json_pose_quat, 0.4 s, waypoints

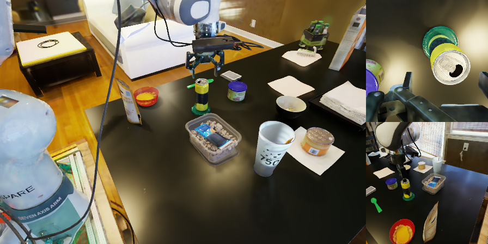R 619 201 167, 2 0 -100, -90 44 -2, 87. Camera 159 -396 575, 38 65 -65, 85 -53 -3
{"arm": {"position": [0.619, 0.201, 0.167], "rotation": [0.010, -0.530, 0.848, -0.005], "gripper": 0.087}}

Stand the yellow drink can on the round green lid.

{"arm": {"position": [0.607, 0.201, 0.215], "rotation": [0.001, -0.527, 0.850, -0.002], "gripper": 0.088}}
